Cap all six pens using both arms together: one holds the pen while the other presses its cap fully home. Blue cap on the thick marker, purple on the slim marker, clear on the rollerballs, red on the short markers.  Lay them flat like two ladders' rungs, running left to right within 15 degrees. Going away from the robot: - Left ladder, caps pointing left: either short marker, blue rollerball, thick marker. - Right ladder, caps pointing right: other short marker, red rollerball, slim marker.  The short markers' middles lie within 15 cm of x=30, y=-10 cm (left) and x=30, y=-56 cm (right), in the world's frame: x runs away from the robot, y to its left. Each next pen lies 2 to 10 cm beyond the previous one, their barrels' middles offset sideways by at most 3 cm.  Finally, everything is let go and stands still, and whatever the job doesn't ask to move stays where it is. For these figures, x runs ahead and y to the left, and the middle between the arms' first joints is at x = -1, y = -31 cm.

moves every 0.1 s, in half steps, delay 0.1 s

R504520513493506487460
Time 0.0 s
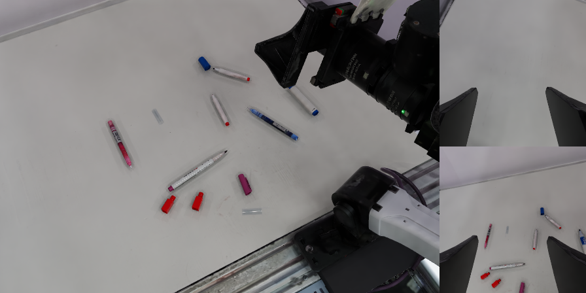C560 R519600353441513579578533553087 L395620289446539575575482564087

R510542528488510476460
R515560540480514465462
R523566546479516458489
R522564543480512456493
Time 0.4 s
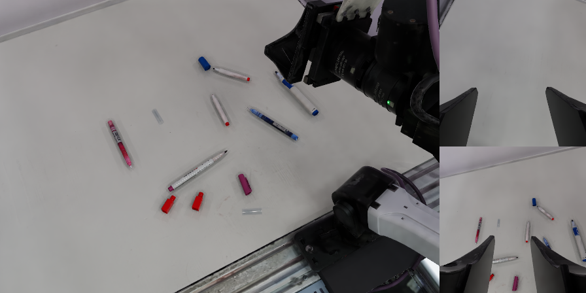C560 R520609359449530581585527545039 L395620289446539575575482564087

R523556542482510457500
R525550543481508459500
R529546544480506460500
R530546547480504460500
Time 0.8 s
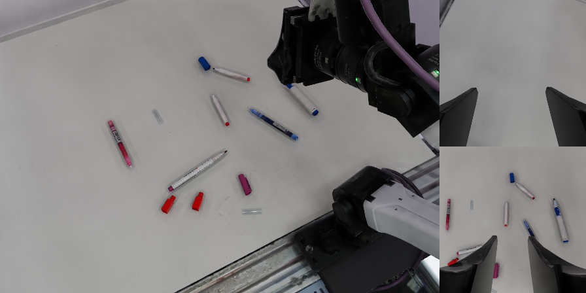C560 R522622365462552576592514537038 L395620289446539575575482564087

R526548545479500462500
R522550545476496465500
R520550544475494466500
R521546547474492468500
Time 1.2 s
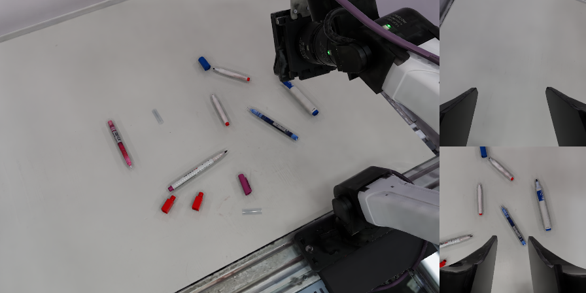C560 R527635372477572565594501533038 L395620289446539575575482564087

R518548548473488470500
R519550546469486473500
R517552545466486473500
R517554545466484475500
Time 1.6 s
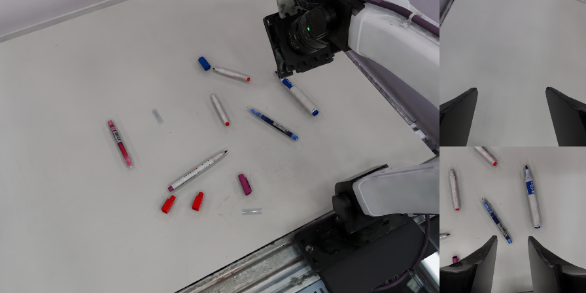C560 R530647379487586549593493536038 L395620289446539575575482564087

R515556544465482477500
R518558543463480481500
R517556541462478482500
R513532527472482490500
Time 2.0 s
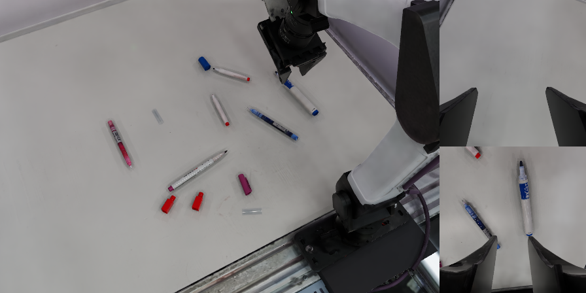C560 R532659387496596529590491543038 L395620289446539575575482564087

R510528519475482491500
R509522514476484494500
R509524518476484494500
R510522512478486495500
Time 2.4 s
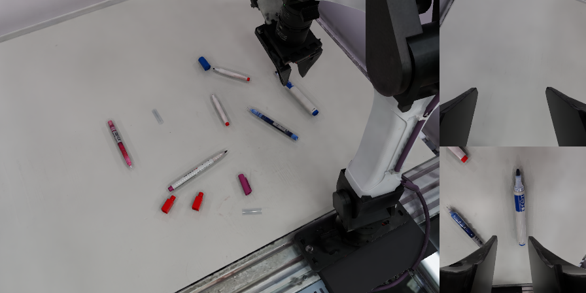C560 R533665391498599517587493549038 L395620289446539575575482564087

R510518503479488496500
R507508499483488498500
R504506502485490499500
R504508502485490499500
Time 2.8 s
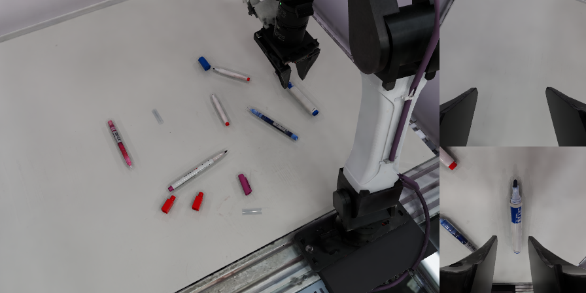C560 R534670392500600509585495553038 L395620289446539575575482564087

R504506500485492499500
R505506498485492499500
R505504498485492499500
R506502497487492500500
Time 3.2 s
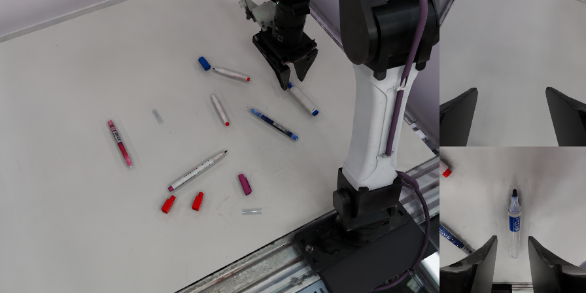C560 R534673393501600503584497555038 L395620289446539575575482564087

R505496496491494500500
R504490493493494501500
R503486495495496502500
R503486495495496502500
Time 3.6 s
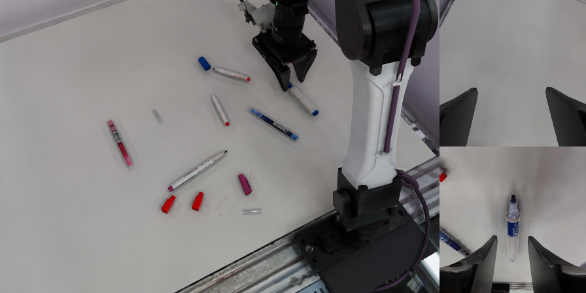C560 R535674393502600501583498556038 L395620289446539575575482564087

R502486496
R500490496
R501494494
R501498494
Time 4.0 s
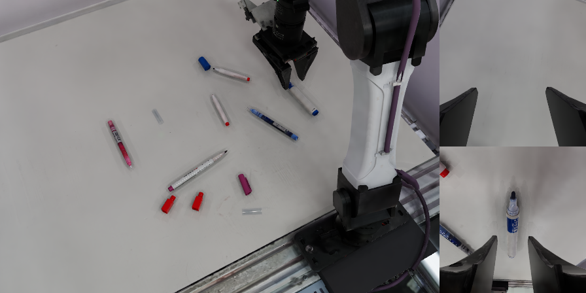C560 R535673393501600500582499557038 L395620289446539575575482564087

hold
hold
hold
hold
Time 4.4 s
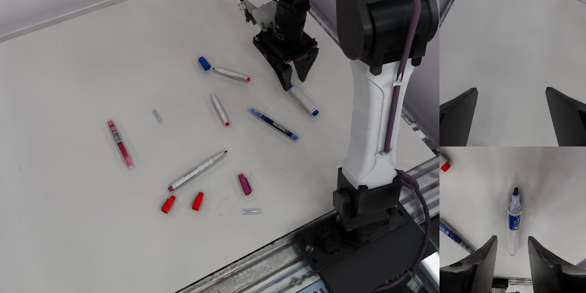C560 R535672392501600499582500557038 L395620289446539575575482564087

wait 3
R502510501502504501500
R503520499
R504526497500506500500
R503532495500508500500
R504536488498508499500
R503536486496506498500
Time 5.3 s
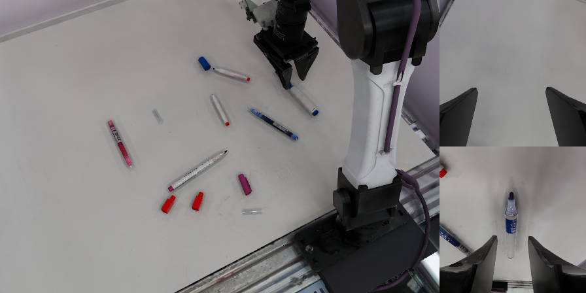C560 R535674394500600500583500556038 L395620289446539575575482564087

R502532488496506498500
R503530490
R504528488
R503528486
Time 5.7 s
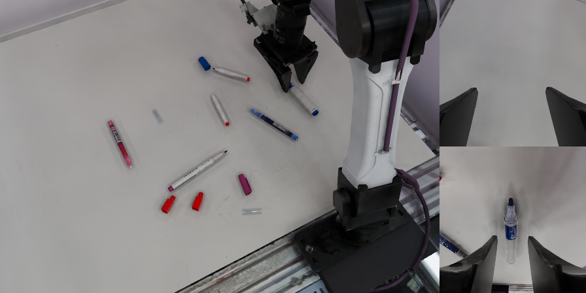C560 R535676394500600500583500556038 L395620289446539575575482564087

R503526486
R503524486
R503522486
R503520486
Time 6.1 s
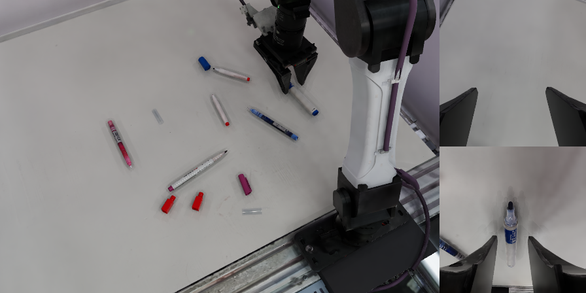C560 R535677394500600501583500556038 L395620289446539575575482564087

R503520486
R503518486
R503516486
R502510492
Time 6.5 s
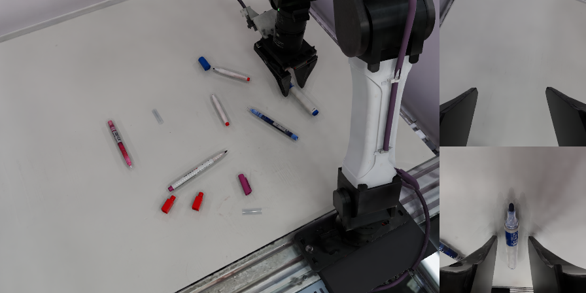C560 R536679392501600499584500555038 L395620289446539575575482564087

hold
hold
hold
R500500500500498500462
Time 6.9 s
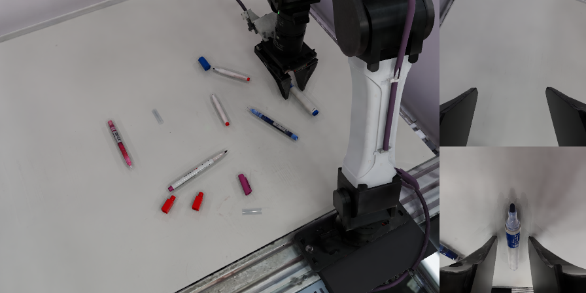C560 R536679392501600499584500554038 L395620289446539575575482564087

R500500500500498500462
R498500499499498502475
R497500496499498502487
R497500496499498502487
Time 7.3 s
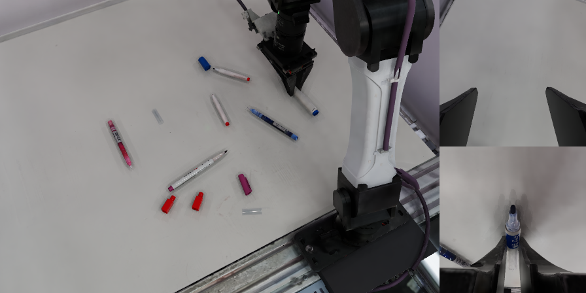C560 R536679392502600499584499554014 L395620289446539575575482564087

R497500496499498502487
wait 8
R497464496
R497428496
R475402478499508502490
R452380466503516504490
R433388451505520503490
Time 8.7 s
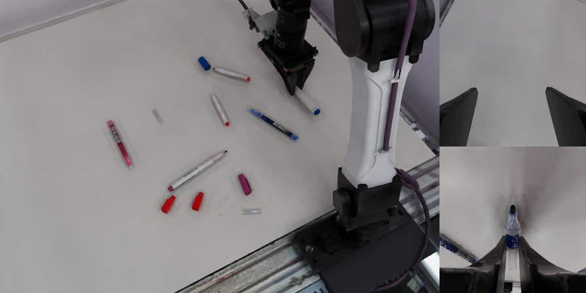C560 R535674390502600497586500551014 L395620289446539575575482564087

R419406439505520503490
R417428434503522504490
R445450451501520503490
R450460449499520502490
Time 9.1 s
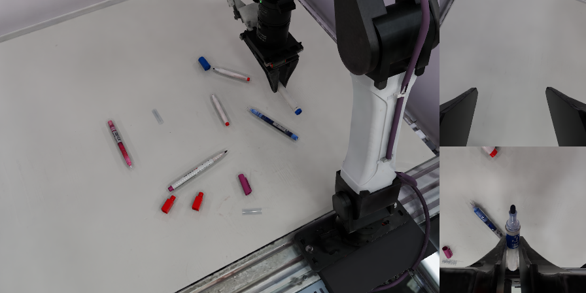C560 R523665383502600499589499545014 L395620289446539575575482564087

R449466442499520502490
R435468430499518502490
R447466441501512503490
R446466444503514504490
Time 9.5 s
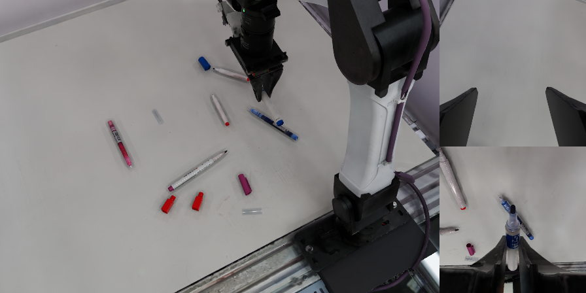C560 R514664375502600498592499539014 L395620289446539575575482564087

R447468445503518504490
R437472435502518501490
R449474446502512501490
R447474445501514503490
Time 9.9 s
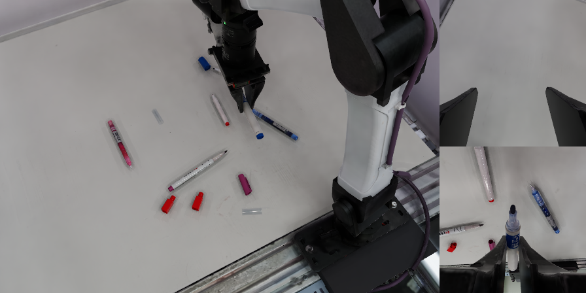C560 R505663368502600499594499534014 L395620289446539575575482564087

R450476445501518503490
R440476437501520503490
R451476447501514503490
R449476446501514503490
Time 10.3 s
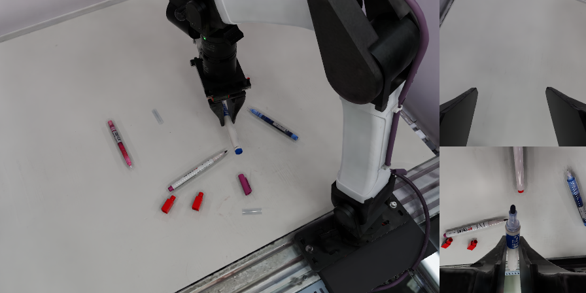C560 R497664360502600498596499528014 L395620289446539575575482564087

R448478448501518503490
R437480440502520501490
R446480452504514502490
R442484452503518504490
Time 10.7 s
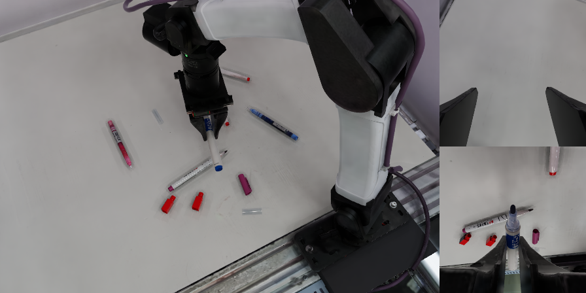C560 R490664352502600498598499522014 L395620289446539575575482564087

R439486457503522504490
R427490450501524503490
R439488461502518501490
R435490459501520503490
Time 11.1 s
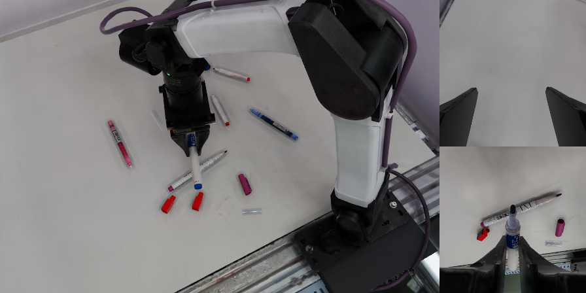C560 R482664344502600498599498514014 L395620289446539575575482564087

R436492458501524503490
R423492449503526504490
R436492458501520503490
R436494455501522503490
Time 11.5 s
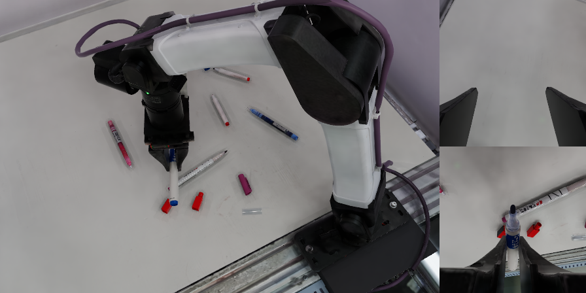C560 R474666337503600498600497505014 L395620289446539575575482564087

R434494459503526504490
R420498449503530504490
R436494458503522504490
R436498455503524504490
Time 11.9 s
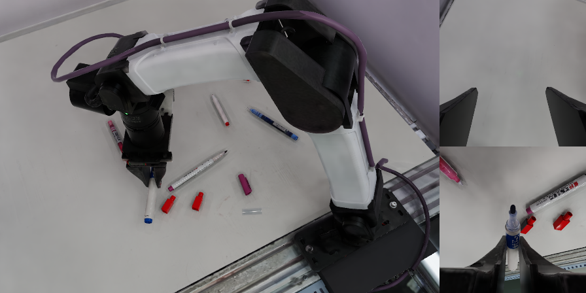C560 R465668330503600498600497494014 L395620289446539575575482564087

R438502459503528504490
R429504454501530503490
R442502460501522503490
R452506466501512503490
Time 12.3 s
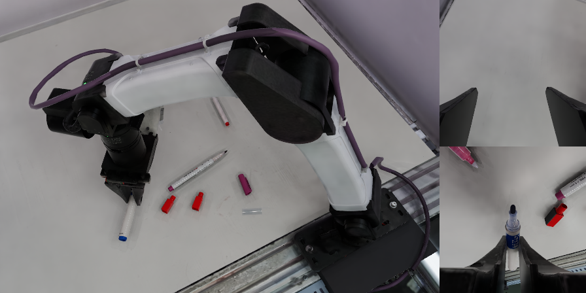C560 R457672324503600498598497482014 L395620289446539575575482564087

R460504477503506504490
R463506481
R464506479503498504490
R469500482
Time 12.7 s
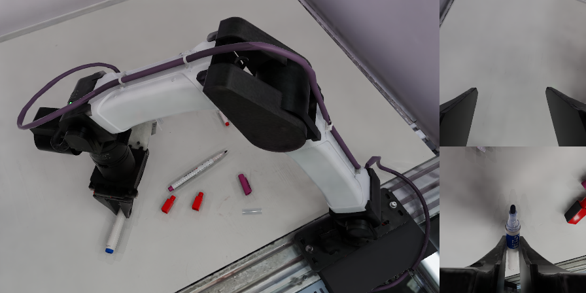C560 R454675321503600498598497479014 L395620289446539575575482564087

R476498490
R480498494
R483500498
R488502498
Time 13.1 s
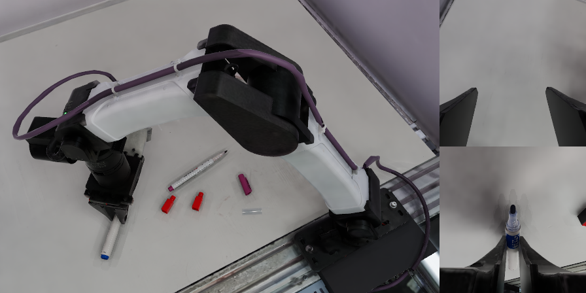C560 R452677320502600499598498479014 L395620289446539575575482564087

R490506497
R493506496
R496504495
R500502496
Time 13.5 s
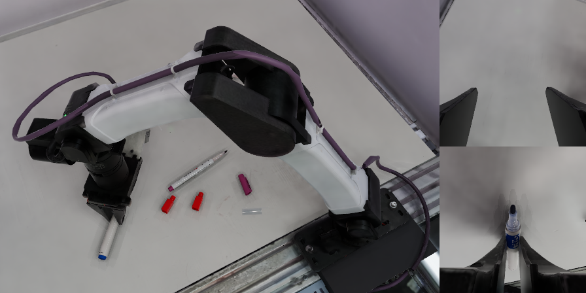C560 R450678320501600499598499479014 L395620289446539575575482564087

R503500495
R504498493
R505498494
R505498494
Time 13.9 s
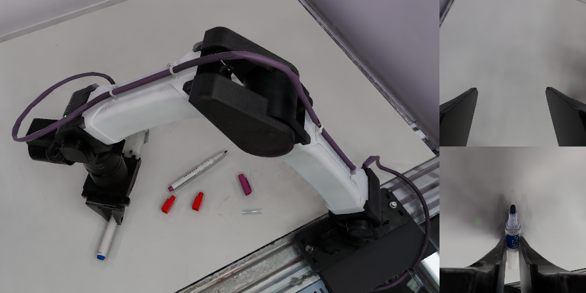C560 R450679320500600499598500480014 L395620289446539575575482564087

R505498494
R504498497
hold
R504498502
R503500504
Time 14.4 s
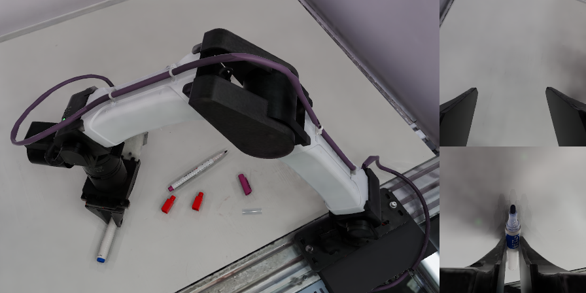C560 R450679319500600499598499480014 L395620289446539575575482564087

R503498504
hold
hold
R499498502500500500520 L522510509493512496460
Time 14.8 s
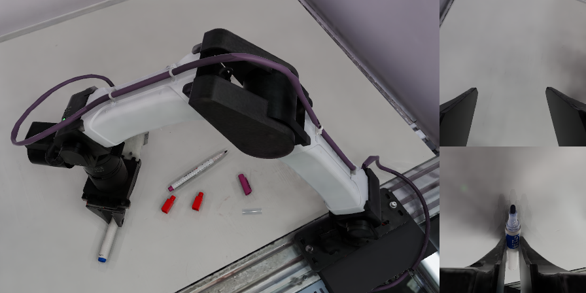C560 R450679319501600499598499480014 L395620289446539575575482564087

R499498502500500500520 L544520519489526492460
R499468502500500500518 L565530527481538488460
R497438501 L575534530478544486486
R507422522499490502500 L577532529478544486491
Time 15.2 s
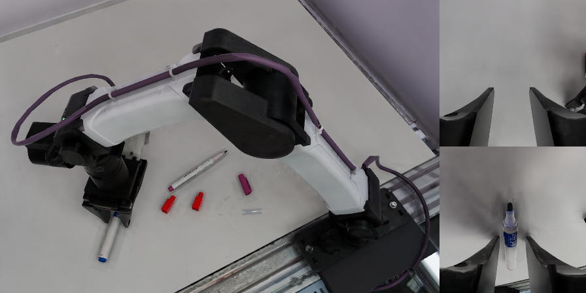C560 R451677319503600499598497480033 L402625293458547578582484554036

R521418542500478504500 L577526529479542489500
R529430544500476504500 L561512521487534491500
R539434563499468506500 L557506521489532492500
R539438572500462509500 L555504520490530493500
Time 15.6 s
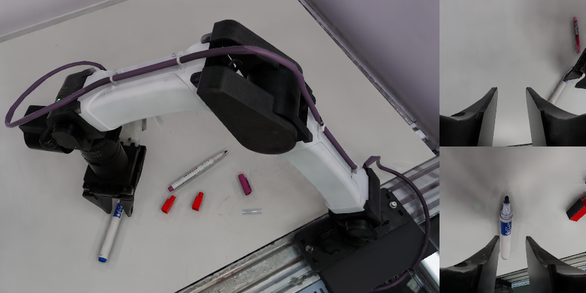C560 R454671324506600499599494488033 L412631296475559577590485540035

R540444571502460510500 L557504521489530494500
R544452575502456510500 L562508523487532495500
R546458576502454510500 L561508525487532495500
R551464574500454509500 L560504527488530496500
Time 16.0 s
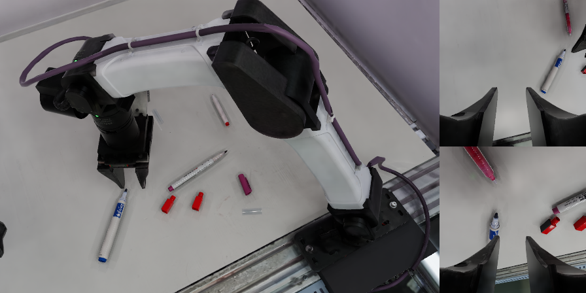C560 R460667335504600499600496505033 L420635299488567573595486529035

R556470579501454507500 L562502528488530496500
R559474578502452505500 L565502532490530497500
R559474578501452507500 L566502534490530497500
R558476580501450507500 L568500538490530497500
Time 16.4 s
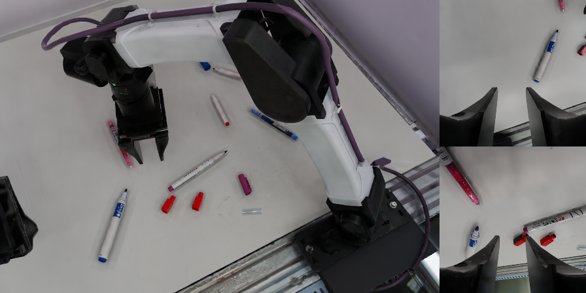C560 R467666348504600498597496523033 L428641302497577564598489517035

R558476580503452508500 L570502539490530497500
R558478580503452508500 L572504540490528497500
R540478557503462508500 L554496531496522495500
R539480559503460508500 L554498531495520497500
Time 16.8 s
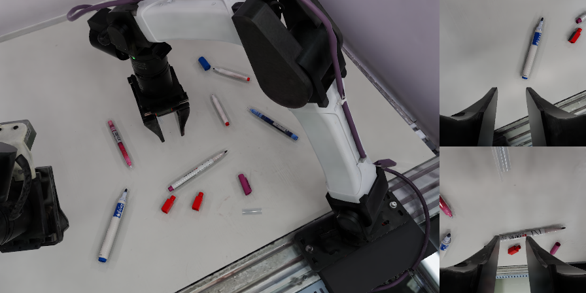C560 R476666360505600498592497540033 L438645305505583555599490506035

R539480563503460508500 L559498533492520498500
R545482578503456508500 L573506538488524501500
R532482564504466509500 L558504528491520500500
R531486570504466509500 L557508525491520500500
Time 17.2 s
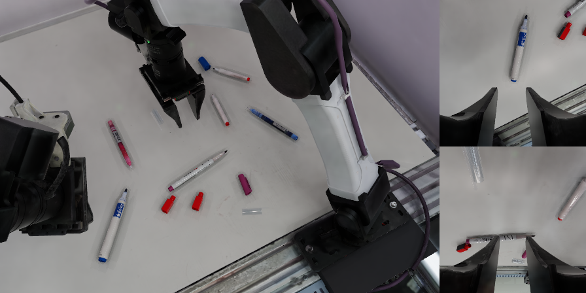C560 R483665368504600498584498554033 L446649309508588547600492498035

R531494570503462508500 L560506527489520499500
R534496581503458508500 L575510537484522501500
R541504589503454508500 L583524536478524504500
R548510590502454505500 L582530529474524507500
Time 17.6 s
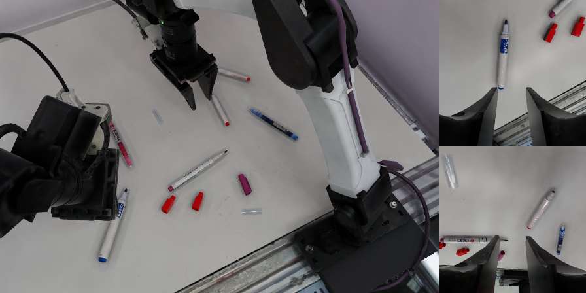C560 R488665378503600499575498566033 L455653315511591539599492491035

R546510585502452505500 L578528523474522507500
R538512583502452505500 L577528517473520508500
R538512583502452505500 L575528517473520508500
R538512583502452505500 L572530513472518510500
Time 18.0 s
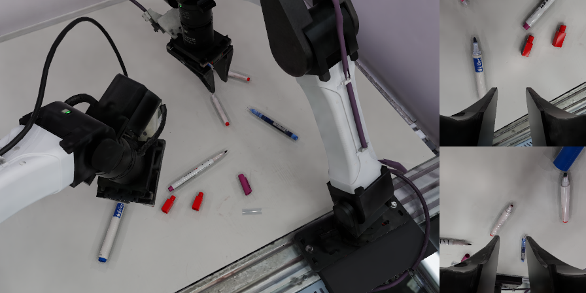C560 R496668390503600499562499579033 L468659321510596527598495482035

R534518574502454505500 L569534511469518511500
R528520562502458505500 L558532506471516512500
R520520549502462505500 L547526500471514512500
R511518544503468506500 L536518492474512511500
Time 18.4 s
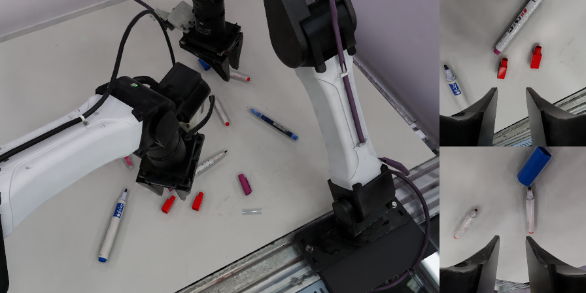C560 R502671398504600497547501589033 L479666326507599515597497476035

R504510536504476509500 L521506486480510508500
R498504530506484510500 L514504482483508507500
R493498526506492510500 L510504481485508508500
R489498521506494510500 L514504487486506506500
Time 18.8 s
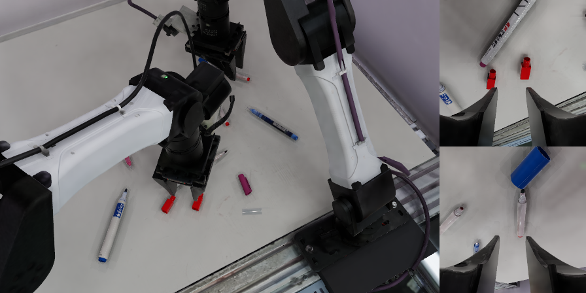C560 R504673400504600496539502592033 L482669327504600508597498474035

R489498521506496510500 L514508487486508506500
R490498519506498510500 L509508482486506506500
R491498518505498507500 L508504484486506506500
R493498514503500506500 L510502485488506505500
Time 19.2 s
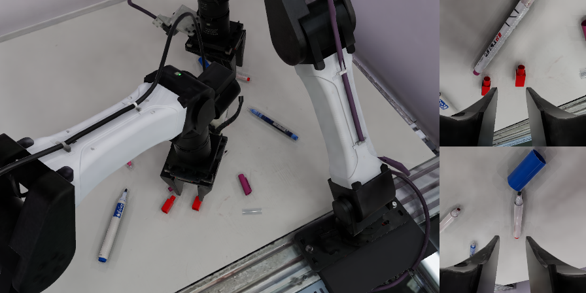C560 R504673401503600498537500593033 L485672328502600505596499473035

R492496507 L509502487488506505500
R493500501 L505498482489506503500
R496502495 L501494480489506503500
R498502495 L499490481492504503500
